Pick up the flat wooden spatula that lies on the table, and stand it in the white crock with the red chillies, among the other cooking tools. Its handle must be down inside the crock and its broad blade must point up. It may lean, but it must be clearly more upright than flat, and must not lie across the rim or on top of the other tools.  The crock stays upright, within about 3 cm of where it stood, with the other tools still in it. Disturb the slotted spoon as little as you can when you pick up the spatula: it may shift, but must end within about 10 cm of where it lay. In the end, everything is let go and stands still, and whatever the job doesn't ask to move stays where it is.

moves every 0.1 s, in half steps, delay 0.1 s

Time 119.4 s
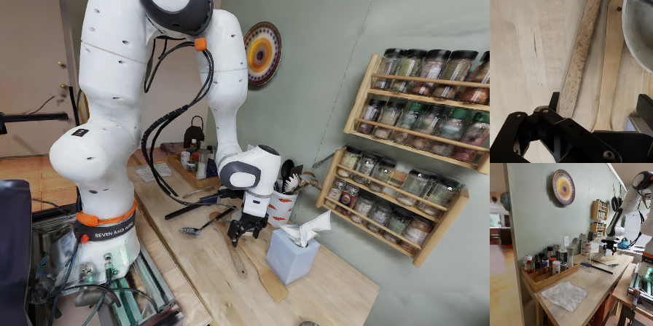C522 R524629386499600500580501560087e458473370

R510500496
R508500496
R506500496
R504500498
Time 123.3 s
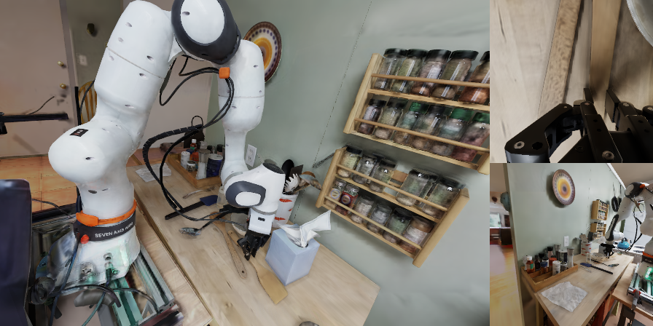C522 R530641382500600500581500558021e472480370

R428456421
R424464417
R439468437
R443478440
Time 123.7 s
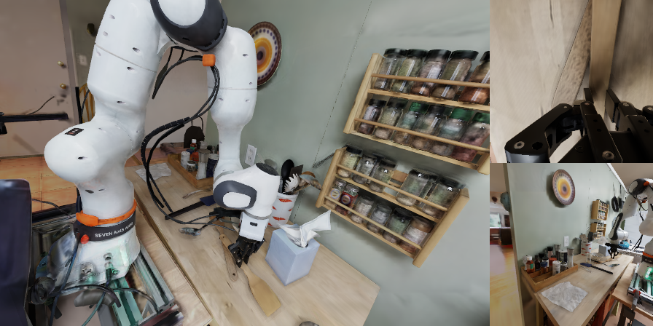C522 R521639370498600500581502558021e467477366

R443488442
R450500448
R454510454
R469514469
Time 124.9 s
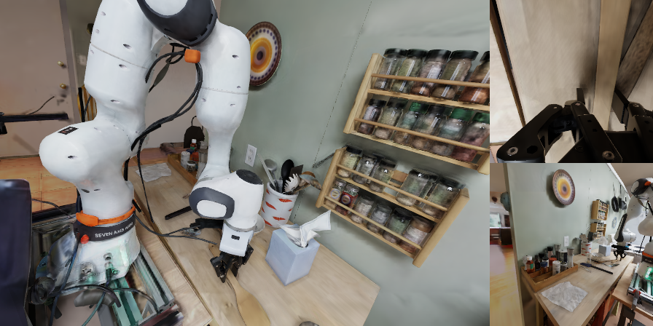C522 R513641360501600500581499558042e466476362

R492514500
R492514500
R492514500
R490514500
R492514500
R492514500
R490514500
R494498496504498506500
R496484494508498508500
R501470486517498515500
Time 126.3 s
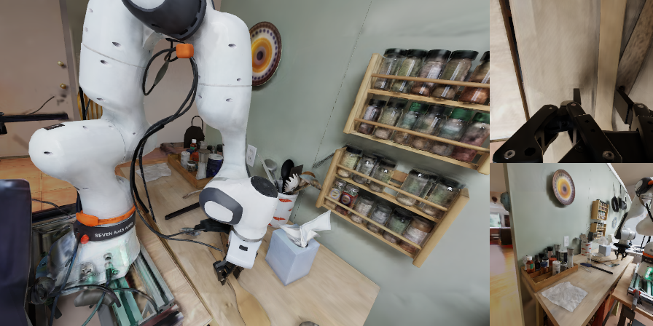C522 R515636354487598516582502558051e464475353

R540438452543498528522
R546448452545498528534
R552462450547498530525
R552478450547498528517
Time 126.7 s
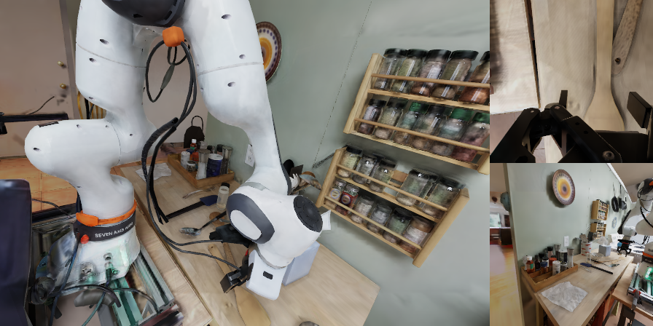C522 R520629346475592532582502558080e465477346

R550490454545498526508
R544496460539498522500
R537498468531496519500
R531494477525496515500
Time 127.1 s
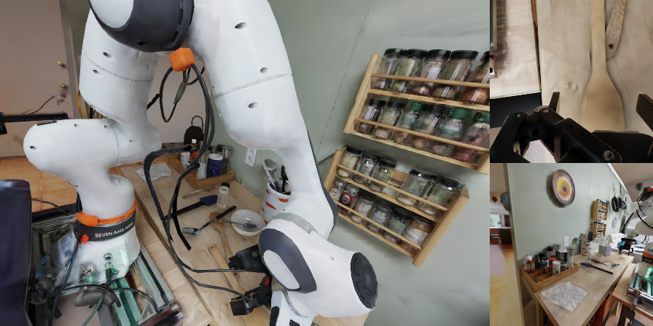C522 R527630338466580549582501557087e474486335

R525490483521494511500
R519484485516494509500
R515480485514494507500
R513478485514496507500
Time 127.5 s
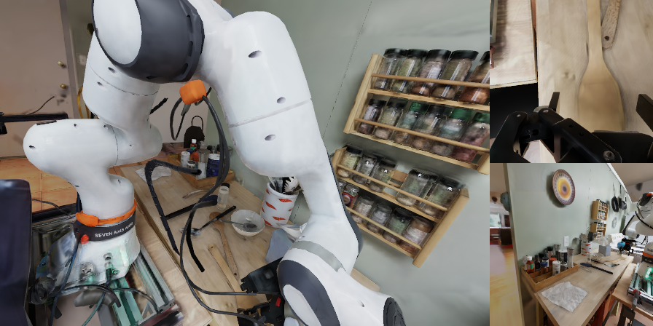C522 R529632336462576553582501557087e478492330

R511478485514496507500
R511478485512496507500
R508478490510494506500
R504478494508494504500
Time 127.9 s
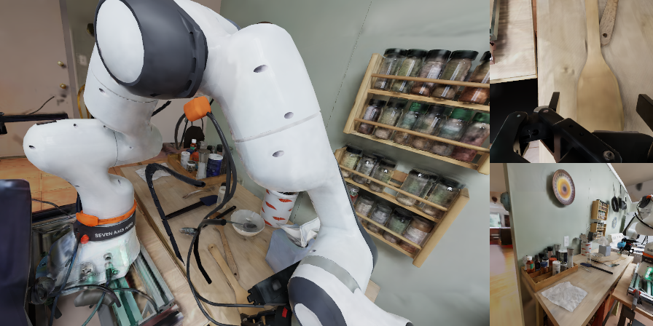C522 R531632334460573556582501557087e480496327

R500476500506494502500
R498474500506496502500
R496472502506496502500
R496470502506496502500
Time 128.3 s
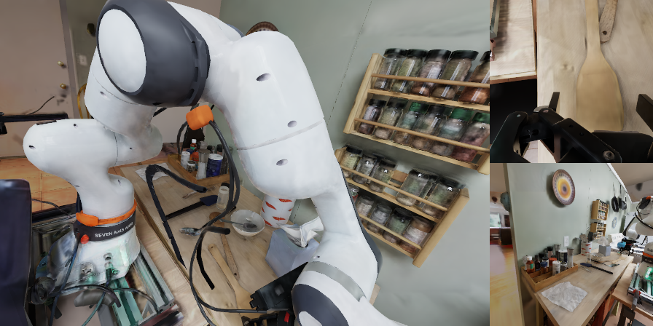C522 R532632334460572557582501557087e481497326

R498474500
R498482500
R498488500
R496492502
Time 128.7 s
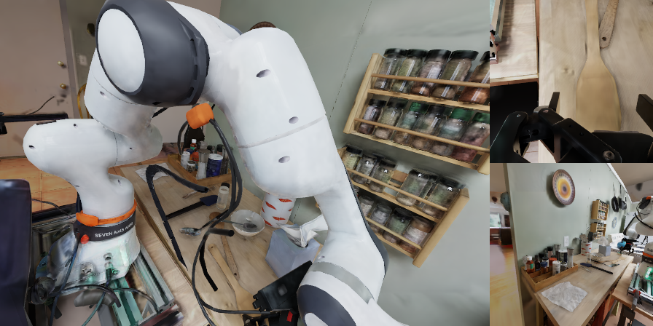C522 R532630334458570558581500559087e481497326

R496494502
R498496502
R496498504
R496500504
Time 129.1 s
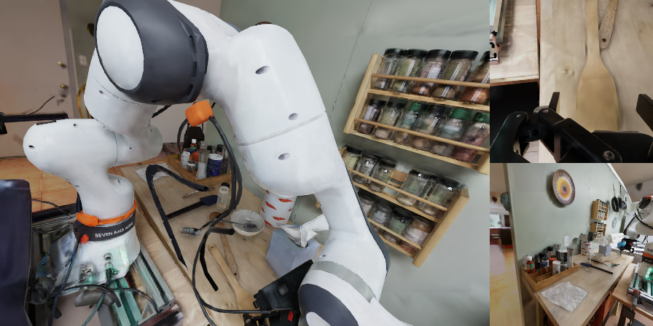C522 R532629333458570558581500559087e480496326

R496500504
R496500504
hold
hold
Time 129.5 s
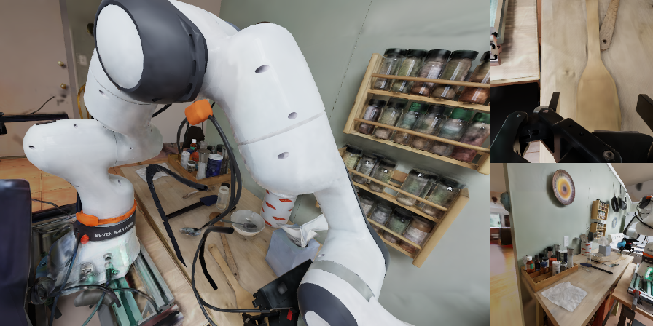C522 R531629334458570558581500559087e480496327

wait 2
R504502500
R504504500
R491502516
R477502533
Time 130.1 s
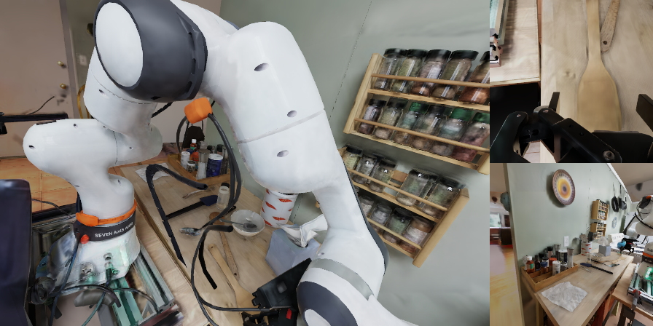C522 R531629334458570558581500559087e480495327

R460502554
R449500568
R453498560
R449496562
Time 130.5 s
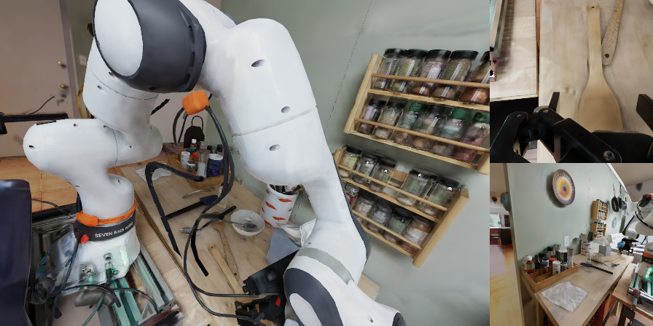C522 R524629343457569558581500559087e478492329

R447496564
R441496573
R456496554
R456498554
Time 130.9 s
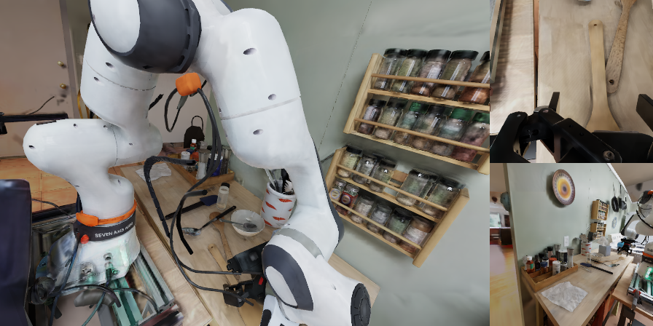C522 R516629353457569558581501559087e474487333

R456498558
R451500568
R462500554
R460502556
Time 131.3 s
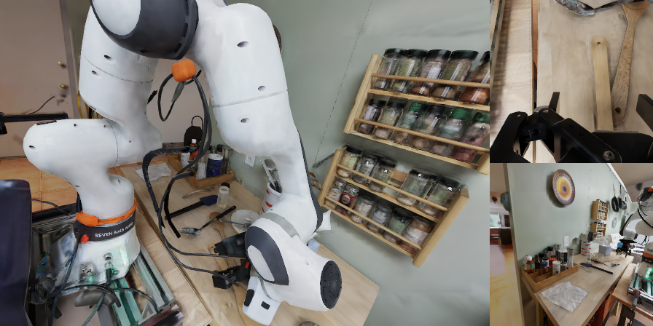C522 R508629361457569558581501559087e471483338

R458504558496500496500
R451506566
R464504552
R464508554
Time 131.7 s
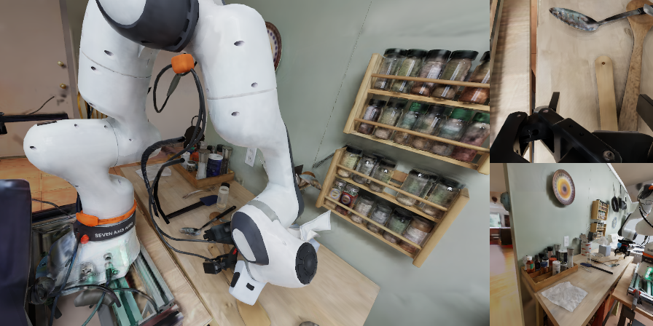C522 R501630370457569558581501559087e469481342

R462514558498502494500
R462516558
R462532556
R466544552
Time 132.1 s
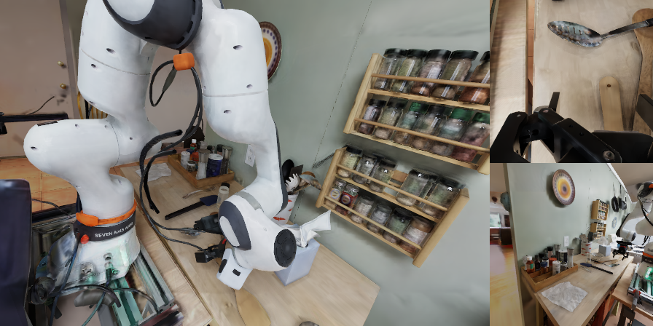C522 R494632379458569558581501558087e469480345

R480552539
R491558528
R503556518
R511552514
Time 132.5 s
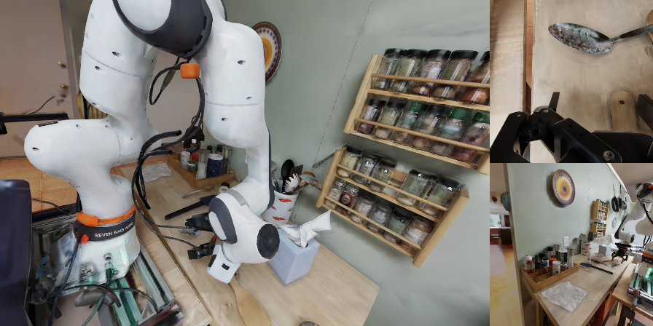C522 R489639383458571556581501559087e472481345

R517538511
R520526509
R533518515
R543516520
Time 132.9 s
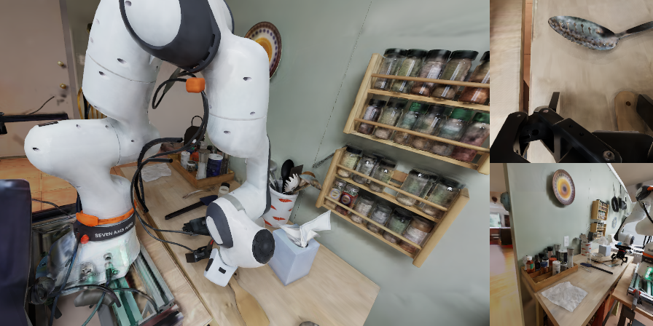C522 R488641383458571557581501559087e475484343

R549516526
R551516530e534524510
R547516528e532522511
R541514526
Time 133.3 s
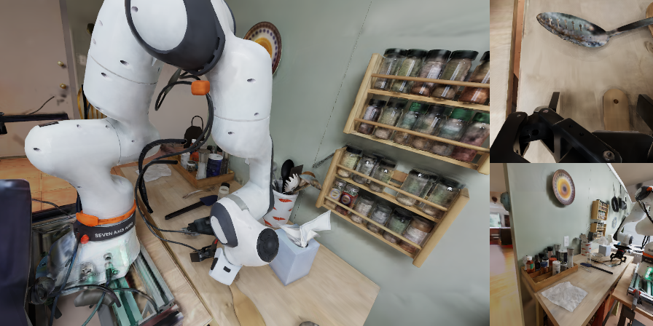C522 R492642386459571557581499559087e476484344

R533512519
R527512511
R522488503
R520466497500504504500
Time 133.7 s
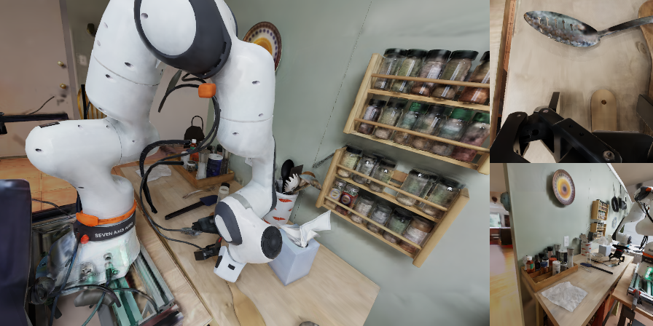C522 R494642387459571557580499560087e476484345

R533444473
R546424450
R559430429
R567444419
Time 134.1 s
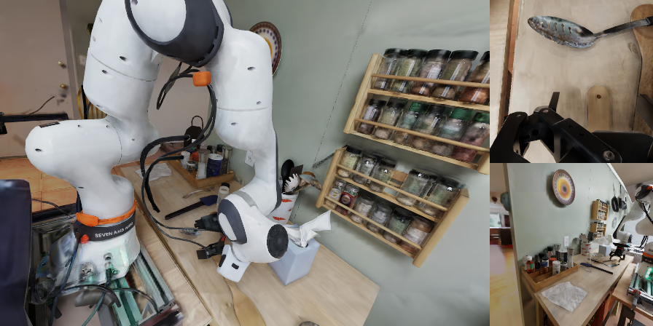C522 R498635382459571557581499559087e473482346

R566460417
R567476419500502506500
R569488421502502506500
R571494421502502508500
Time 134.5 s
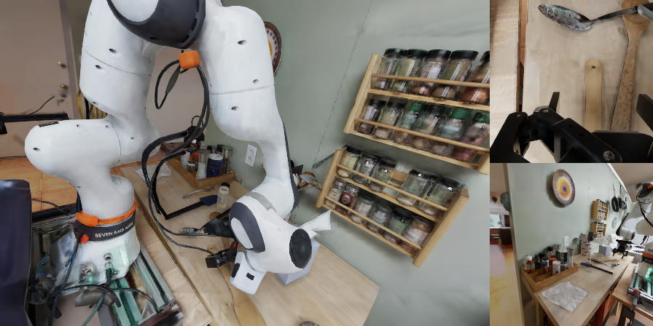C522 R508629368461573556581498559087e470481344

R571502421502502508500
R573508421502500508500
R573512419502500508500
R573514419504500508500
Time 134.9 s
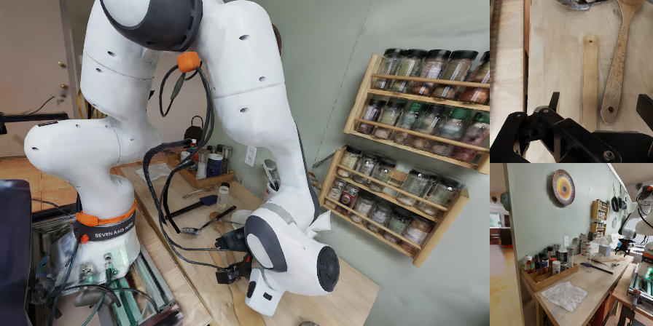C522 R515628358461573556581498559087e472483340

R572516417504502508500
R569516421502502510500
R553516440502500510500
R546516448502500510500
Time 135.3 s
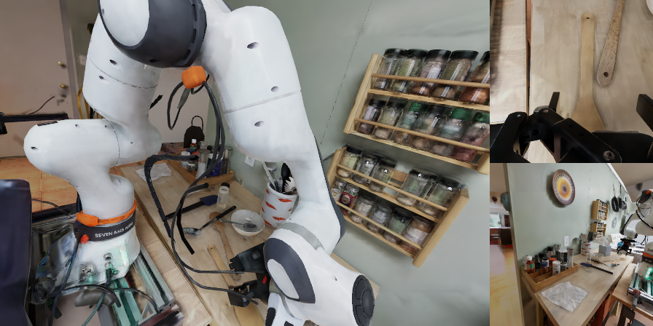C522 R525629346461572557581497558087e477488334

R540516454502500508500
R538514456500500508500
R532512459500500508500e533538487
R528510465500500508500
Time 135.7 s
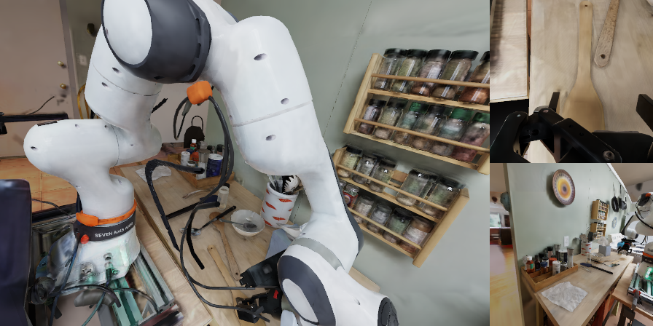C522 R529630341462572558582497558087e479492332

R525510469500498508500
R523512475500498508500
R521512477500496508500
R519514477500496506500
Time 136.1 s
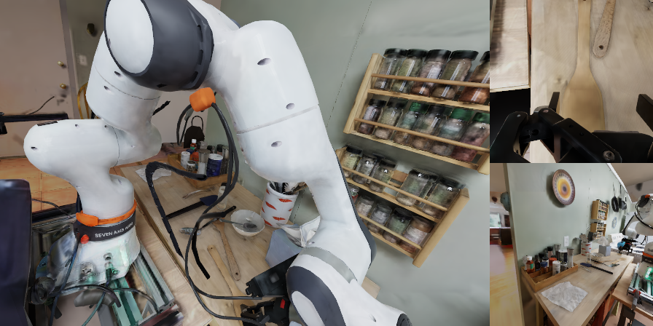C522 R531630338462572558582497557087e480494330

R517514477498496506500
R513512481498498506500
R509510486500498508500
R506510490500496508500
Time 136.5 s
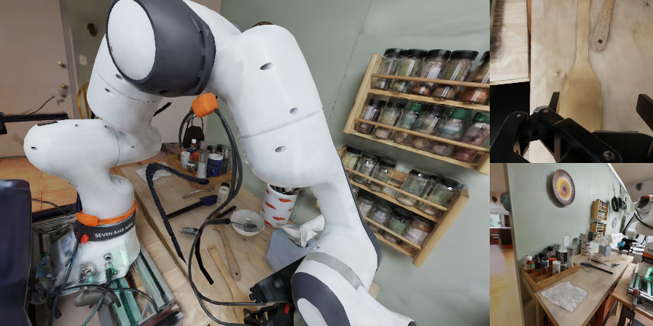C522 R533630337462572558582497557087e481495330

R506510492500496508500
R506510492498496506500
R506510492498498506500
R506510494498498506500
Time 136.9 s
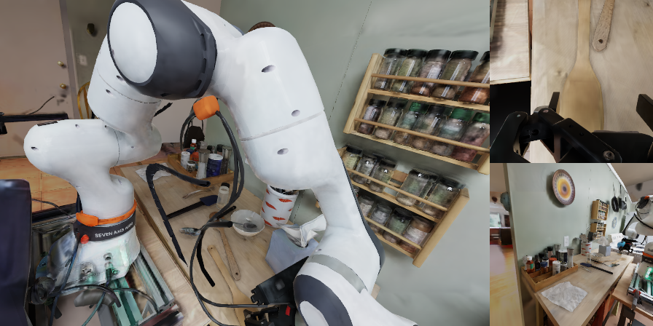C522 R533630336460571558581498558087e482496330

R504508496
R502504498
hold
hold
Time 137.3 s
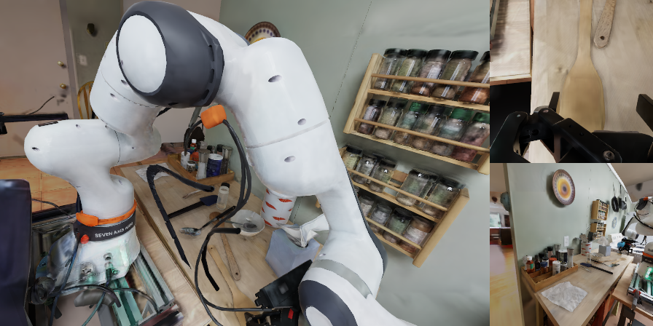C522 R533632336458570557581500559087e484498330

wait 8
R486512509500502500500
R473528515500504500500
R465542520500506498500
R467556521500510496500
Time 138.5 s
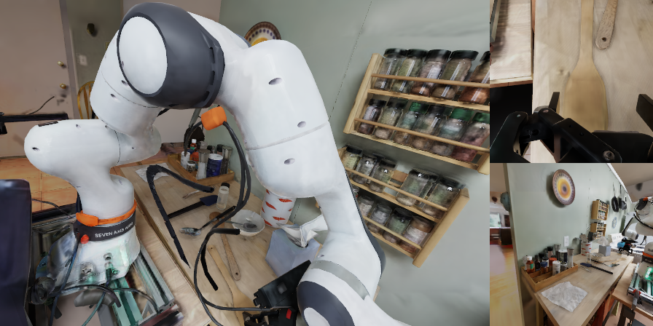C522 R531634337457570558581502558087e484498330

R477556517500510496495
R487552513500508494495
R498546508502506494495
R504540506502506494500
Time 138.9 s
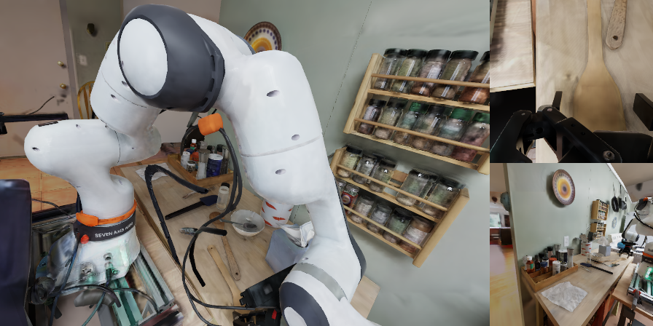C522 R526639339458570558582503557082e484499329

R508532504502506494500
R510526504502504492500
R512520501502504492460
R512518501502504492460
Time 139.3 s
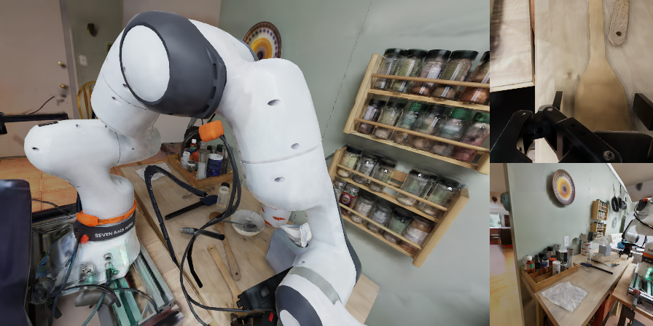C522 R526641339458570558583503556073e485500329

R510516504502504492460
R510516504502504492460
R506516502502502494460
R504516502502502494460
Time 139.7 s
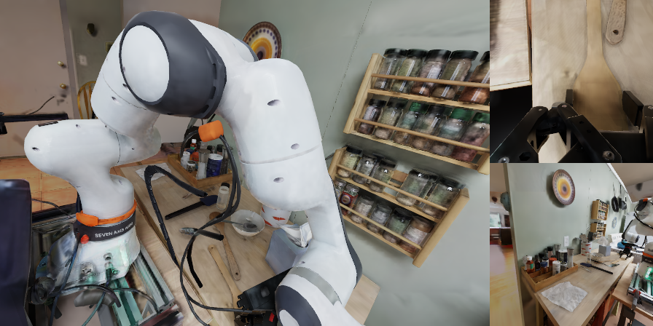C522 R527641339460570559584502555060e485500329

R504516502502500496460
R504516502
R504516502
R504516502
R504516502
R504496502
R504476502
R504440504498498496490
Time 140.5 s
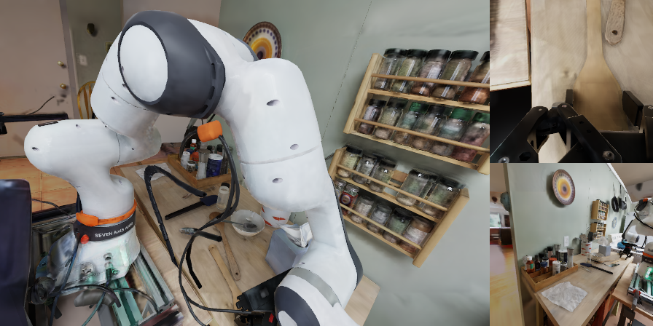C522 R527641339460570559584501555060e484498329

R504404508496494494490
R503366516487482489490
R499338524479472485490
R491330532473462483490
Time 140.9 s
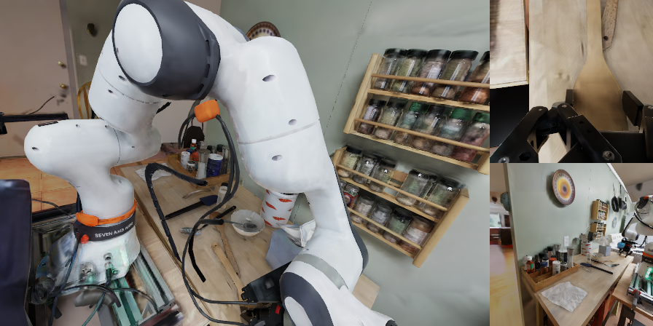C522 R532628340463576553580497560060e478490335

R484334539471456481490
R480346545469454481490
R478360547471454479490
R482370547471456477490
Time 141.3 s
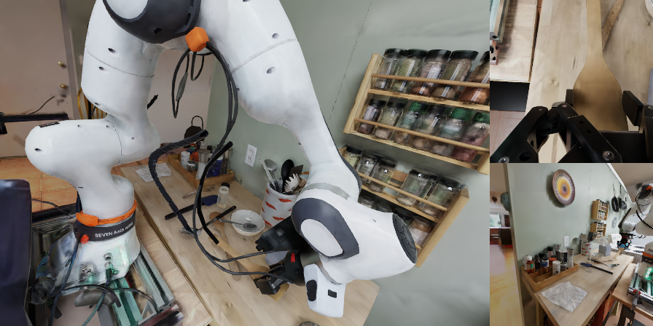C522 R534607347464587534564497577060e465477348

R486378545473456475490
R492382546475456471490
R496384548475456469490
R500386552477456467490
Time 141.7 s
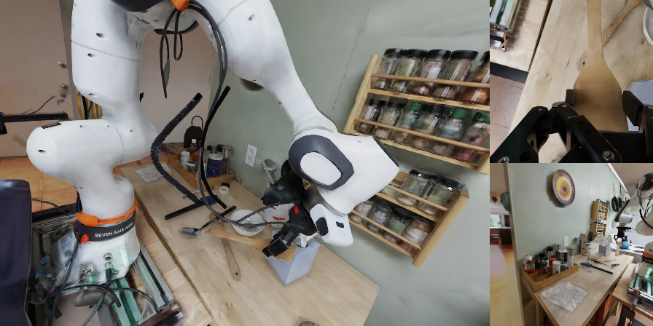C522 R536591356472594518546497589060e451470359

R502386556477456467490
R505384560480456465490
R507384564480456465490
R509384568484456463490
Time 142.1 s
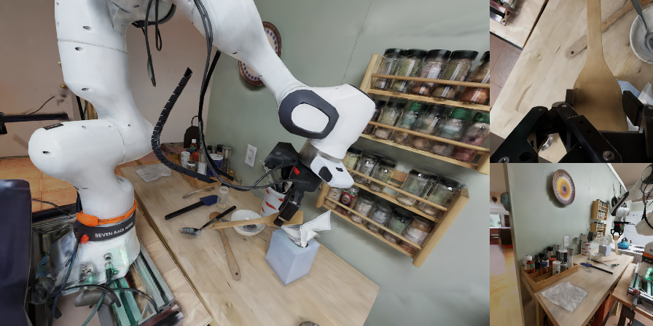C522 R539577366484598508528497596060e438467366

R511384572486456463490
R513382575488456462490
R516382581490458462490e407504514
R520380591494458462490e418506506
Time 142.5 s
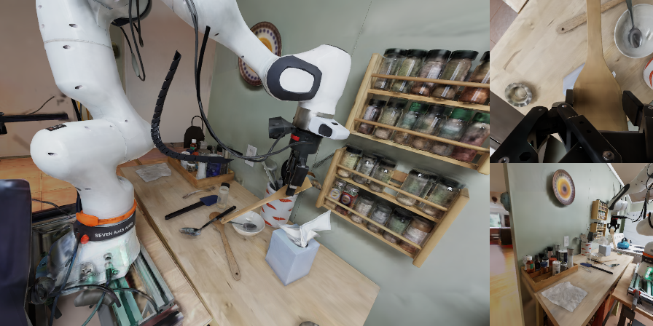C522 R544561378503600501506499600060e425467371

R522378597498458464490
R526376597500458464490
R530374601505458466490
R533374605507460468490
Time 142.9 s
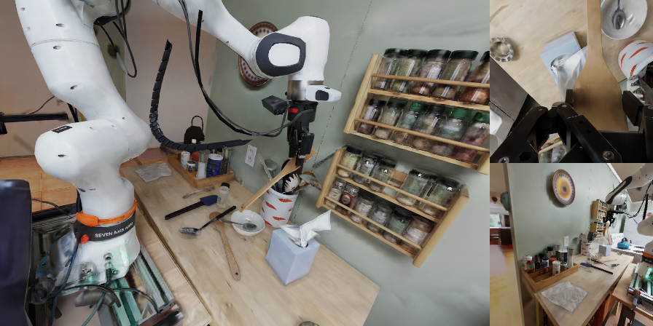C522 R549542396524597504482500598060e416468372

R535376609507460470490
R523412577505472480490
R514446545503484488490
R505472518502492496490
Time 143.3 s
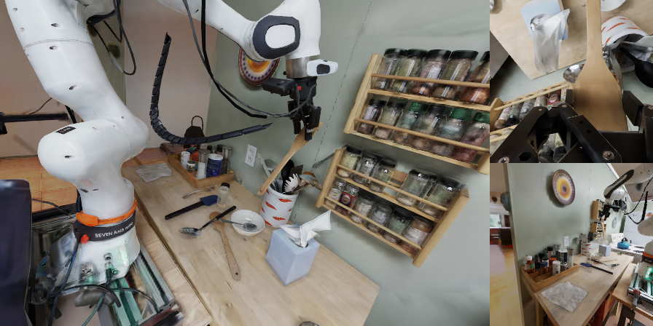C522 R552530407534594511469500595060e413468371

R502484508
R500486506
R500486506
R500486504
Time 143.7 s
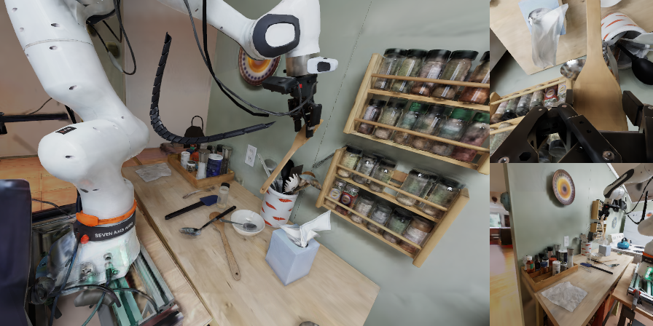C522 R553530407534593511468500595060e413468371

R500490504
R498494502
R496500502
R496502500
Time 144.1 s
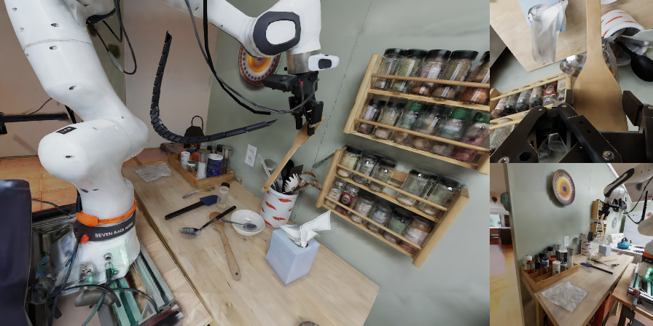C522 R553528407535593512468500595060e413468371

R496504500
R496502500
hold
hold
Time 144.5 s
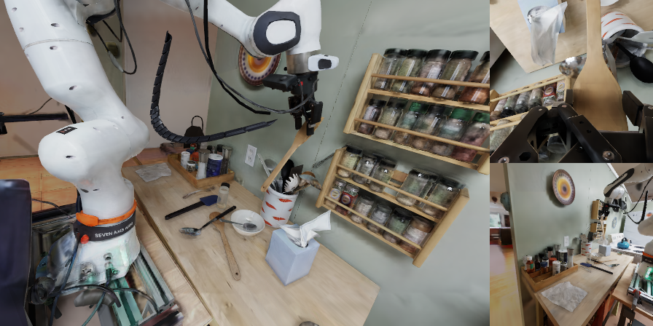C522 R553529407534593512467500595060e413468371

hold
hold
R493492518502498494490
R488484539503494486490
R481474563507490476490
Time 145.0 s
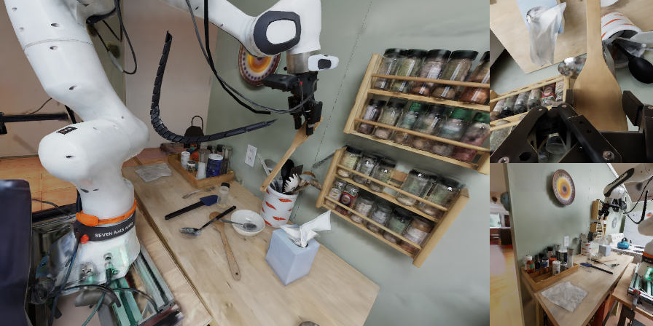C522 R552528410534593513466499594060e412468371

R475468577511488468490
R475476559509490472490
R475482559510488466490
R481484561512486459490
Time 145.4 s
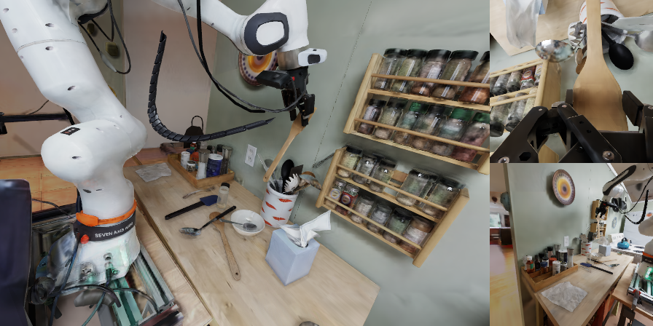C522 R550523422543588522459498591060e408469370

R484492547509490466490
R488504541510490466490
R494508538512490463490
R501524532512490463490
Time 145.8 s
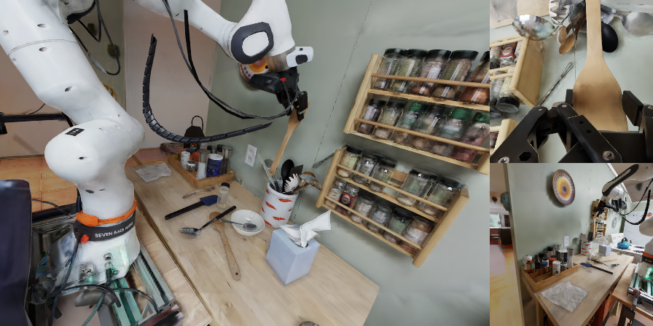C522 R549521432554578531453498588060e404470368

R503538522511490468490
R502552508507494476490
R504558498505496482490
R506558494503498488490
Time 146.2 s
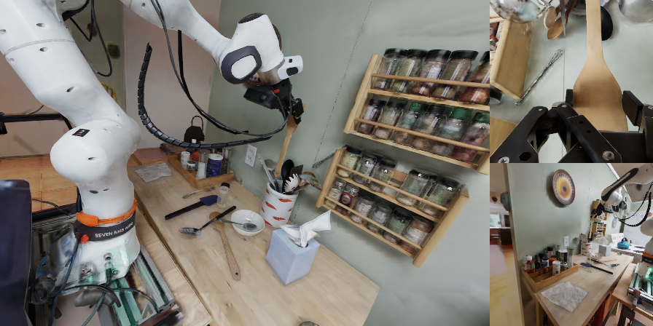C522 R549527436561569538448498585060e406469365

R504558492502500490490
R504558492500502492490
R502560492500502492490
R502570492498502492490
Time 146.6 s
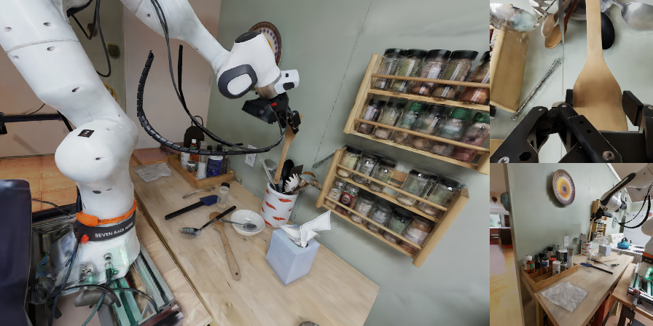C522 R550536437561568539448498585060e410468364

R502582490498502492490
R502592490498502492490
R504598490500502492490
R504588490498500492490
